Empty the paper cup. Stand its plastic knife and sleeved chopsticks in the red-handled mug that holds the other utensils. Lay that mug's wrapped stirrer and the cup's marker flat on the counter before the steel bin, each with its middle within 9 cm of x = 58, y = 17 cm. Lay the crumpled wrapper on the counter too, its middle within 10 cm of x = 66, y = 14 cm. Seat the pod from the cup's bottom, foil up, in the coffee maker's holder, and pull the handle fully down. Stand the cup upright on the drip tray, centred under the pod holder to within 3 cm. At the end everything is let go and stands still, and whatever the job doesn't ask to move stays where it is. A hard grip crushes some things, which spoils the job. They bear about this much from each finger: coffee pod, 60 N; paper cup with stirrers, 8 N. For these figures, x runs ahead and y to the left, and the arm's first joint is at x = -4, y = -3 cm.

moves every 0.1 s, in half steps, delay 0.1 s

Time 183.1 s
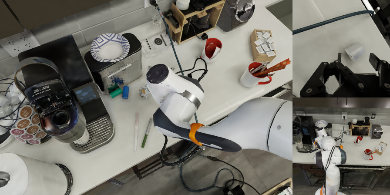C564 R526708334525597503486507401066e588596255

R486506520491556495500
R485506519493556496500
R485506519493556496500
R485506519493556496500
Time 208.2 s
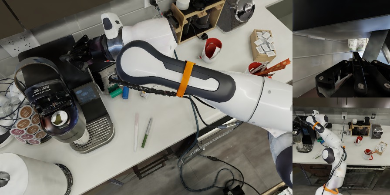C564 R429628348406533501499499400000e581616275

R465486505
R474492508
R481494512
R483498513
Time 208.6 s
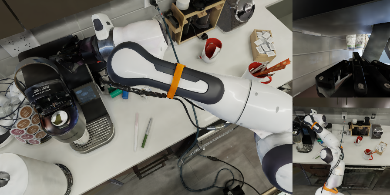C564 R423627347405530499501500400000e576620275

R482498511
R482500508
R480500507
R484498507
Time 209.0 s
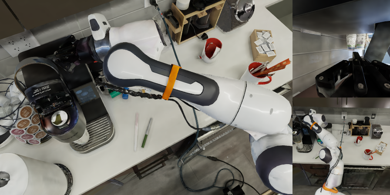C564 R420626347404529499501501400000e573622275

R491498508
R496498507
R498498508
R500500507
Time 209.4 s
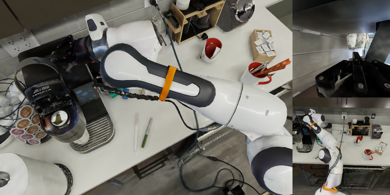C564 R419626347404529500501501400000e571623275

R500500507
R500500507
R500500507
R500500504
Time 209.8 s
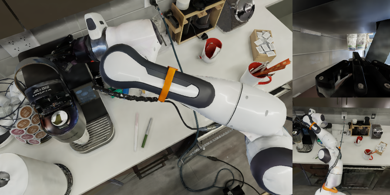C564 R419626347405530500500500400000e571623275

hold
hold
hold
hold
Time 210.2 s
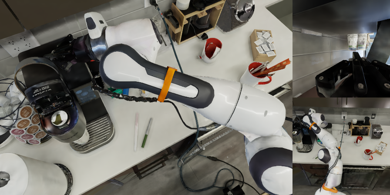C564 R418626348405531501499500400000e571624275

R507494483501500503500
R512486468500500504500
R518476448500504507500
R527470433501506510500
R537468411502508504500
R544470391503508495500
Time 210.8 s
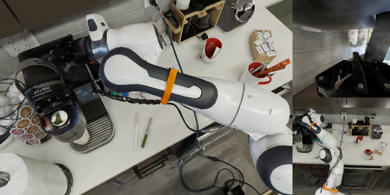C564 R419623345403526503497498400000e574621274

R540484403503506490500
R545496397502510476500
R549510394499514465500
R547518414500514468500
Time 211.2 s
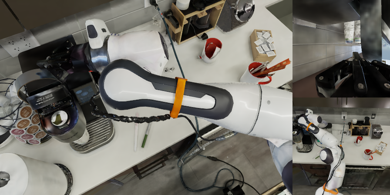C564 R422616333404527505494499400000e580611270

R554528413499516462500
R559538414498518460500
R553544431498516464500
R556550426499518462500
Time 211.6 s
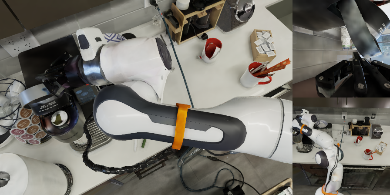C564 R424616322409540509489498401000e582600258

R559558421498518460500
R554556439498516467500
R556562435499514469500
R558570434499514474500
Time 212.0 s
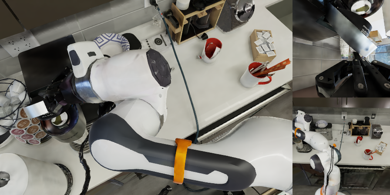C564 R428619311416553513484498401000e583593247

R552566449499512478500
R554574450500510479500
R554578450501508482500
R550570462502506485500
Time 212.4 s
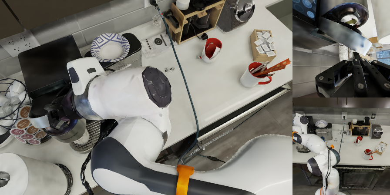C564 R431625304421559515480498402000e585590240

R547572467502506488500
R545568473502506492500
R541564477501506494500
R538562482502506497500
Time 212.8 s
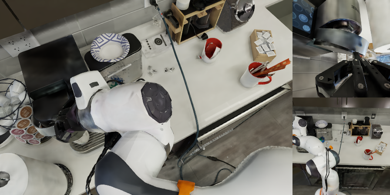C564 R433631300424563515480499402000e586588237

R534556485502504497500
R532552488
R529546489
R527544490
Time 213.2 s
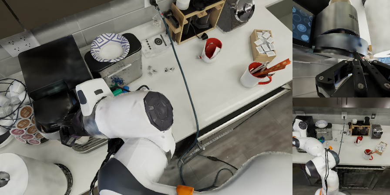C564 R435636298425564515478498402000e586588235

R526542492505502499500
R524544491505502499500
R524544491
R523538492
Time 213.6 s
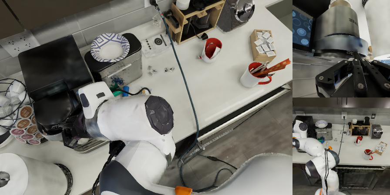C564 R436639298425564516478498403000e586587235

R523532492
R522526494
R522524494
R520524493
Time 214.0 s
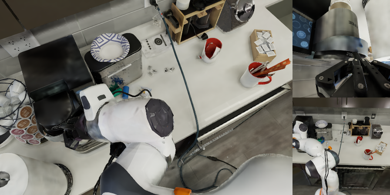C564 R436641297425564516477498403000e586587235

R520524493
R520524493
R519520495
R517520494
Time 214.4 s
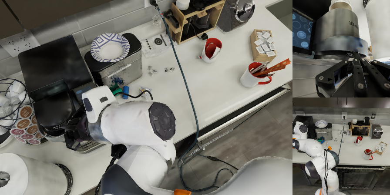C564 R436641297424562518477499403000e586587234

R516520496
R515522495499500495500
R515522495499500495500
R515522495499500495500
R514528496499500495500
R512534495499498495500
R512536495499498495500
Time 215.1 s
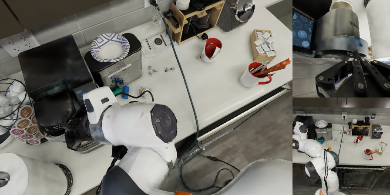C564 R437641297424562518477500403000e587587234

R512542495497498494500
R512548495497500494500
R512548495497500494500
R512548495498498492500
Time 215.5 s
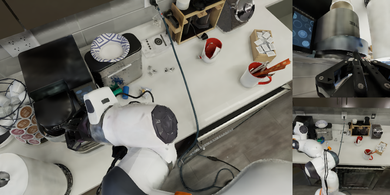C564 R437641297423561519477501403000e587587234

R510548494496498491500
R510548494496498491500
R510548494496498491500
R510548494496498491500
R510548494496498491500
R510548494496498491500
R510548494496498491500
R512524495496498491500
R512500495496498491500
R514478496496498491500
R516458496496498491500
